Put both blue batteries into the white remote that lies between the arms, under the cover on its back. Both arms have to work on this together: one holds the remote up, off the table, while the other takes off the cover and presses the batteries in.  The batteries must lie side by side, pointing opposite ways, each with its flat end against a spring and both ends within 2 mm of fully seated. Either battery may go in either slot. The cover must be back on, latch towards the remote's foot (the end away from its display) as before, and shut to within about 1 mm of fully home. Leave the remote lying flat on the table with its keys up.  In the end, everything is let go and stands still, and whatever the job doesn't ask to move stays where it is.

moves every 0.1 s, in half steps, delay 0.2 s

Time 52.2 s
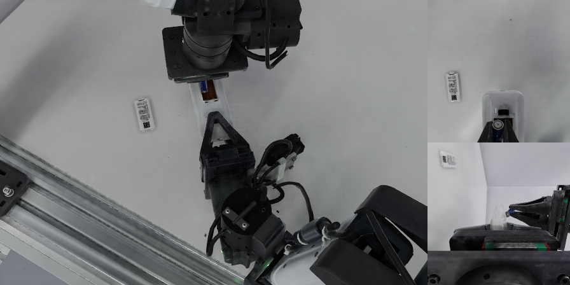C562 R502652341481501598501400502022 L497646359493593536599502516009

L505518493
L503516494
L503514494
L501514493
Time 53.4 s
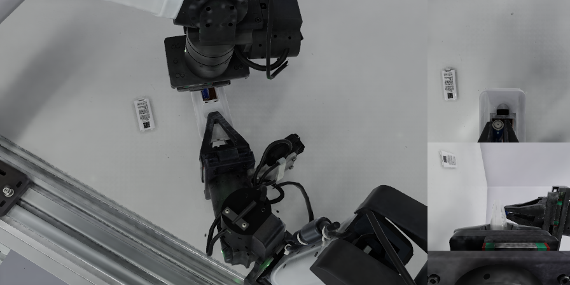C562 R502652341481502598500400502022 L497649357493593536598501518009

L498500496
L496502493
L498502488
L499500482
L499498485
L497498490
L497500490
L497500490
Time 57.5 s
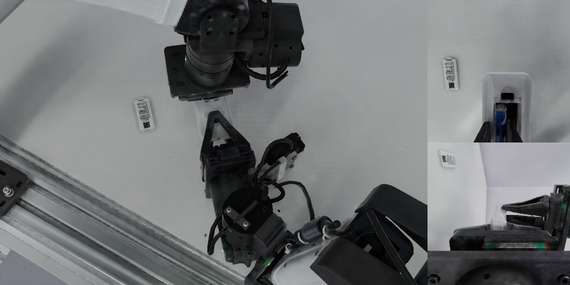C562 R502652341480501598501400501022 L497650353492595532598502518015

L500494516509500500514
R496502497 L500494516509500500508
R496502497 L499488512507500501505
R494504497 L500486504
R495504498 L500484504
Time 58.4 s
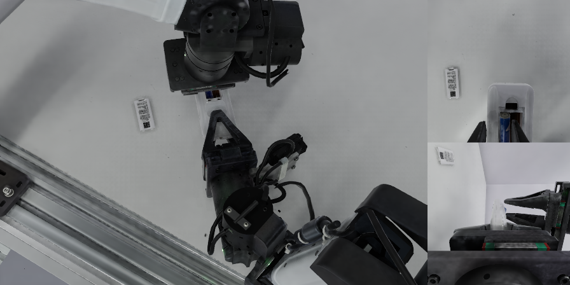C562 R503651342482501598501400501022 L497648356491592538598502518023

L505486504495502496500
L506488499495502496500
L507488496495502496500
L509488495495502496500
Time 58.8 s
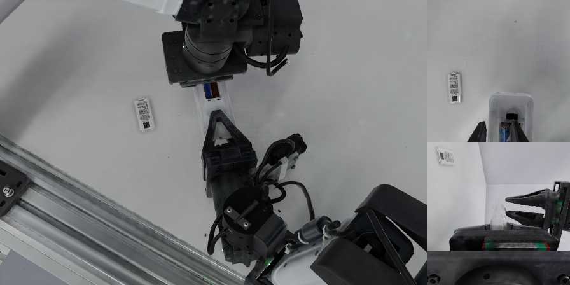C562 R502651342482501598501400501022 L496647359490592538598503519023

L509488495495502496500
L507490496495502496500
L504494495494502497500
L502496495495500498500
L502496495
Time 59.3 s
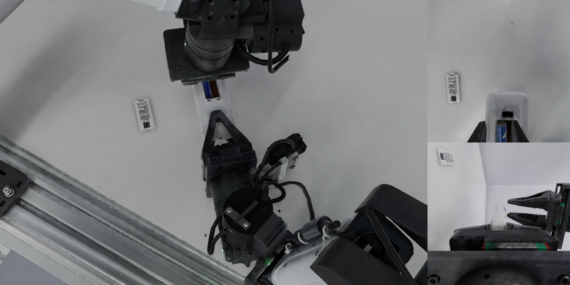C562 R502651342482501598501400501022 L497646359491592538598502518023

L502496495
L502500495
L500500496
hold
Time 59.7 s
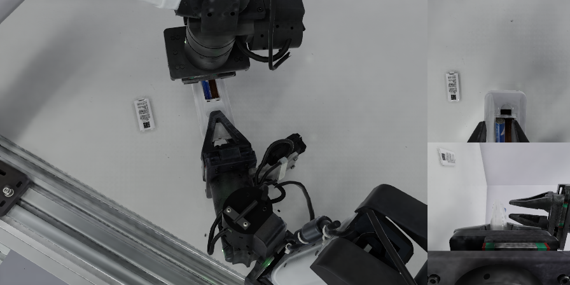C562 R502652341481501598501400501022 L497646359491593537598502518023

hold
hold
L500498500502500499485
L500498500502500499485
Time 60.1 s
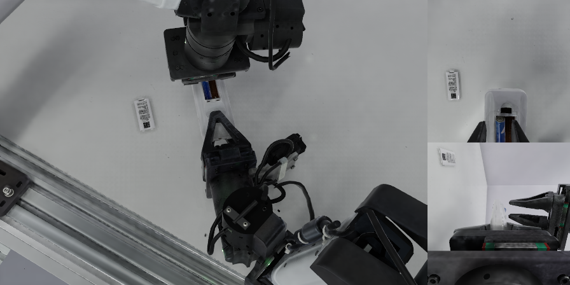C562 R502652341481501598501400502022 L497646358492593536598502518023

L500498500502500499491
hold
hold
hold
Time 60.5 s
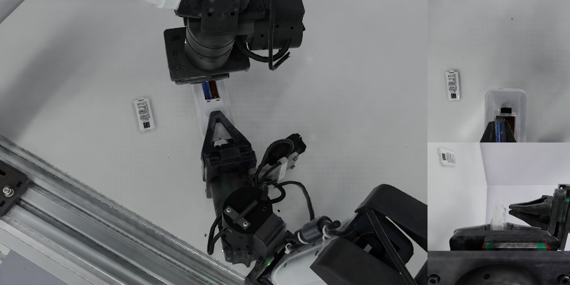C562 R502652341481501598501400502022 L497646358492593536598502518006

L499502503
L501508502
L501512502
L501516502
L501518502
L499522503
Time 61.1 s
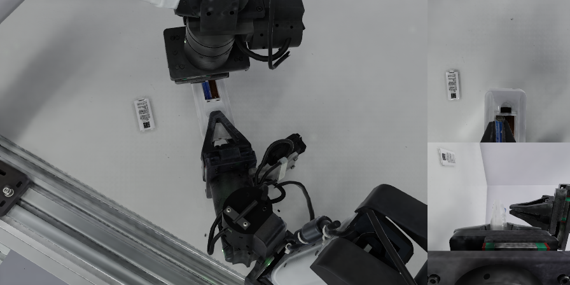C562 R502652341481501598501400502022 L497646358492593536598501518005

L499520498
L500520496
L501518493
L502516492
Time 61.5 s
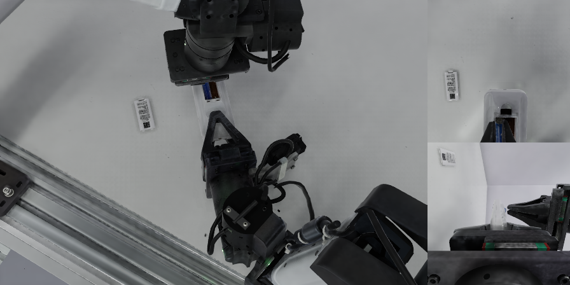C562 R502652341481501598501400502022 L497647358492593536598501518005

L502518490
L501520493
L500526496
L499530498
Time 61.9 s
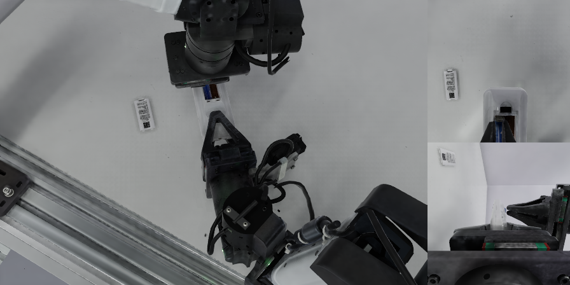C562 R502652341481501598501400502022 L497647358492593536598501518005

L500528500
L500530500
R500494500 L500532500
R500494500 L500536500
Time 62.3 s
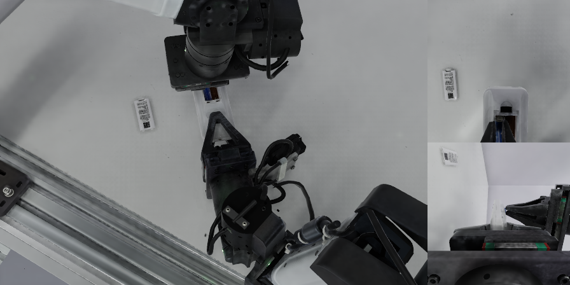C562 R502653341481502598500400502022 L497649357492593536598501518005

R500490500 L500532500
R500488500 L500528500
R500486500 L500524500
R500486500 L500524500
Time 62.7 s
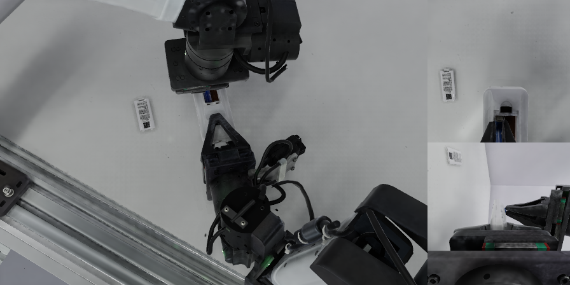C562 R502654341481504598498400504022 L497650357493593536598501518005

R500484500503500505490 L499522498
R501482502505500504490 L499518498
R501480502506500506490 L497514499
R498480501506500506490 L497512499
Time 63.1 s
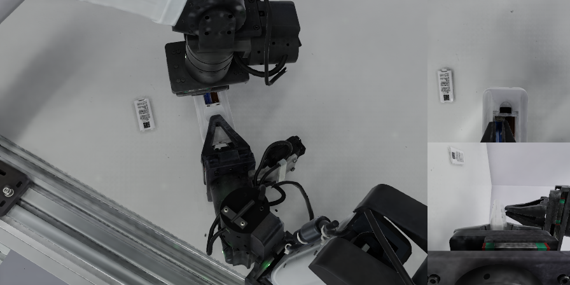C562 R502655341481505598498400504022 L497651357493593536598500518005

R498478501506500506490 L497510499
R498480501506500506490 L497510499
R499480503506500506490 L497510499
R498480501506500506490 L497510499
R498480501506500506490 L497508499
R498480501505500504490 L497508499
R501482502505500504490 L497506499
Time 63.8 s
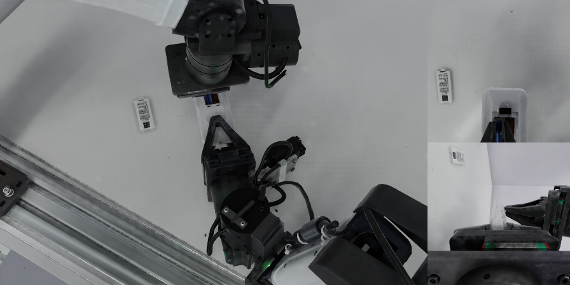C562 R502655341481505598498400504022 L498652357493593537598500518005

R501482502505502504490 L497504499
R501482502505502504490 L497502499
R500482500505502504490 L497502499
R499482503505500504490
R501482502505500504490
R501482502505500504490
R498482501505500504490
R498482501505500504490
R498482501505500504490
R498482501505500504490
R498482501505500504490 L496492497
R498482501505500504490 L496482497
R501482502505500504490 L496474497
R501482502505500504490 L497466499
R501484502503502505490 L499456498
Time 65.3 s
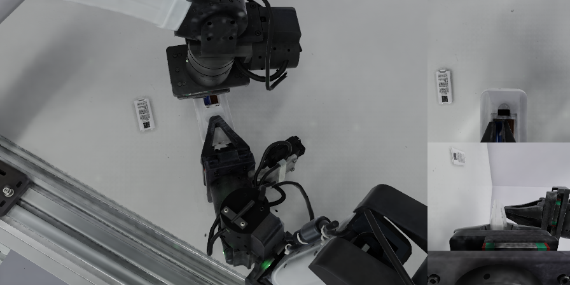C562 R502655341481505598497400504022 L498653357492593537598501518005

R500490500 L499450498
L501438497
R503506501 L501428497
R503514501 L501428497
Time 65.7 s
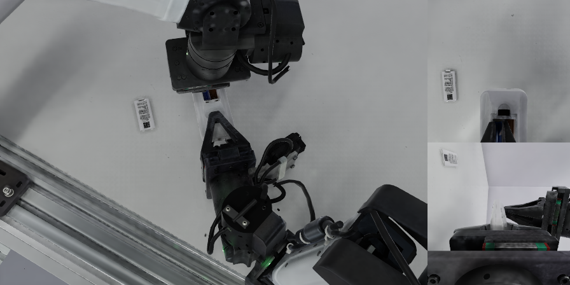C562 R502651341481502598500400502022 L497649358491592537598502518005

R500524500494500494490 L496430497
R524536510491498491490 L512446471494506494505
R552546520489498488490 L528458446493512490505
R548552517485498485490 L529466448494512489500
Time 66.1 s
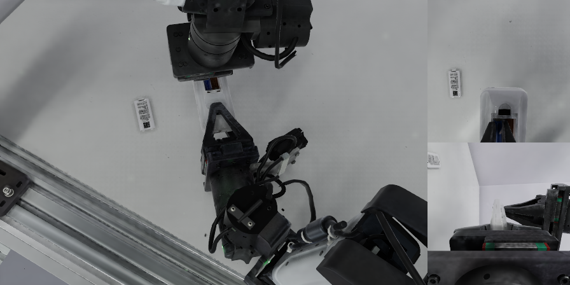C562 R502646342482496598506400497022 L498643357491592537598503518006

R569554522485500485490 L536468435493512488507
R583556524485502485490 L536470431494510489507
R602558529485504485490 L540468422494510489505
R611556533485504485490 L543472411494512489506
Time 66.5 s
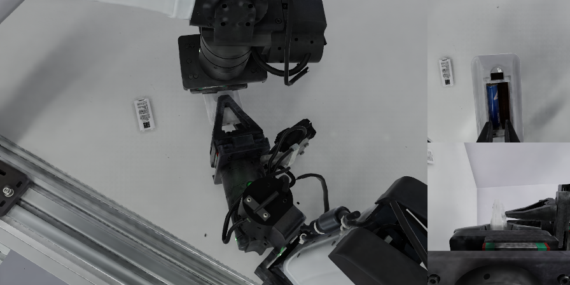C562 R505645344479494598507400496022 L503642351495593536599500513011

R591558526483498486490 L548470413494510485506
R570560517481490485490 L551466421495508482500
R565566515481488485490 L552468424494508480506
R569570515479488486490 L552470424494508480506
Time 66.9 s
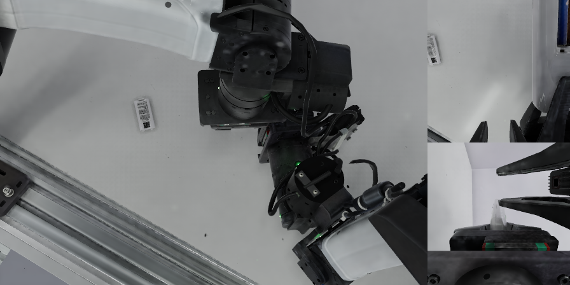C562 R524644352487493599507400493022 L510643337499594534600499505020

R572572516479488486490 L551474422495510482500
R571570514480488488490 L553476422495510482500
R569564515481488490490 L554476419495510482500
R566560512482488492490 L553476422495510482500
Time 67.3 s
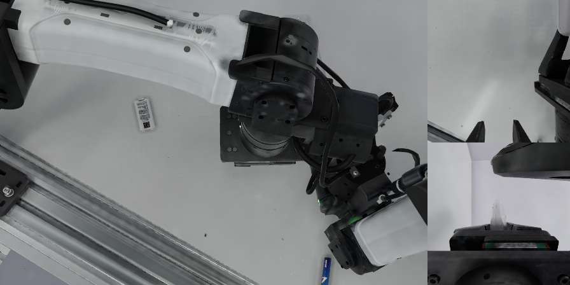C562 R537644357487493599505400494022 L518646325505595532600495499026

R559560509480488493490 L551480422494510480500
R551560507480488493490 L548486424495510482500
R543560504480488493490 L547488427495510482500
R524562498478488493490 L552494427494510476500
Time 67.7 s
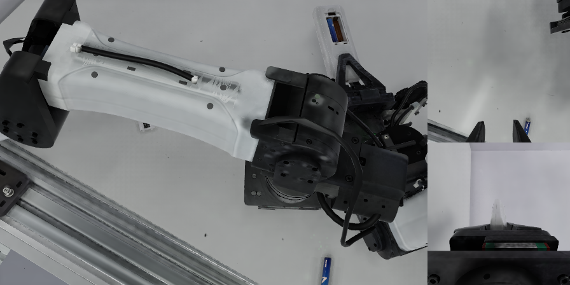C562 R550644362487493599504400494022 L526650313511595530599491492026

R505564493478488493490 L548498429492510472500
R493564490479490495490 L549498431492510468500
R489564488479490495490 L558504430492512468500
R492564489479492495490 L562504433492510468500
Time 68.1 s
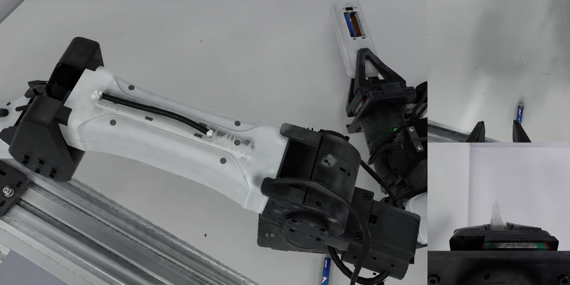C562 R555644363485493599504400493022 L530656302516595528598488487026

R493564490479492495490 L559504441494510472500
R495564491479494495490 L553500451496508475500
R500562491479498495490 L547488466497508477500
R502558492479500495490 L544476476497508477500
